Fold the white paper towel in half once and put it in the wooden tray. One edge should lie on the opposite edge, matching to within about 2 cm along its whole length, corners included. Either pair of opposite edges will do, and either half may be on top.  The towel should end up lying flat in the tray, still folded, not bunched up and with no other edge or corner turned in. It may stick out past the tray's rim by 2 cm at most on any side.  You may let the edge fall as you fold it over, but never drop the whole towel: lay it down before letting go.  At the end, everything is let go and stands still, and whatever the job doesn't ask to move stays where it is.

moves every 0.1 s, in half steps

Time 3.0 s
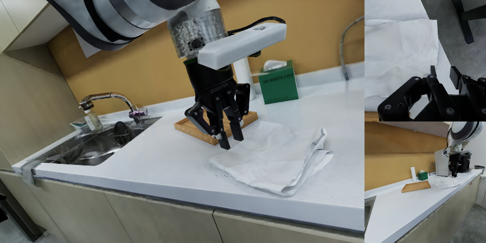C518 R509550339500600499413500451028e448422258

R514498509
R514496509
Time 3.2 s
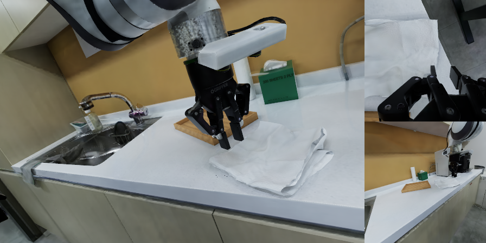C518 R509550339500600499413500451028e448422258

R514496509
R512498507
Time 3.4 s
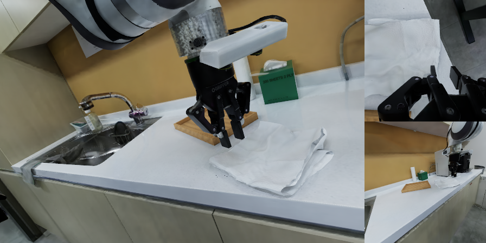C518 R510550340501600500413500451028e448422259

R509500505
R504502501
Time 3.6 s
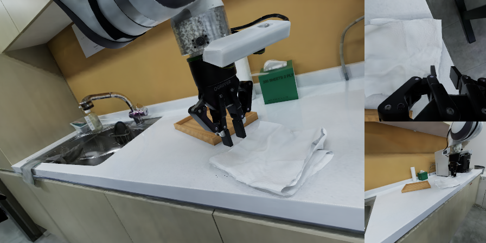C518 R511550340501600500413501450028e448422259

hold
hold
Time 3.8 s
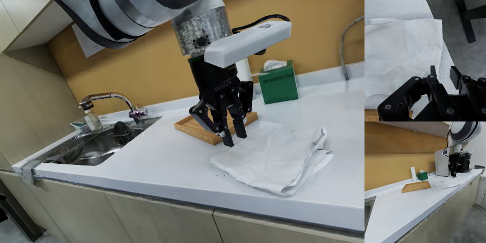C518 R511550340500600500413500450028e449422259

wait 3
R496526499
R494556498
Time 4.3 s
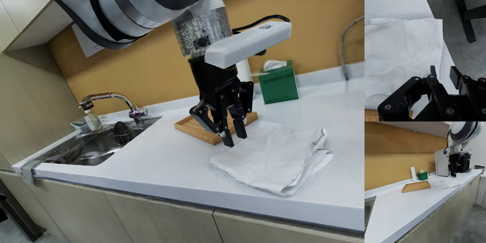C518 R511551340501600501413501451028e449423260

R493580497500502500500
R490588494
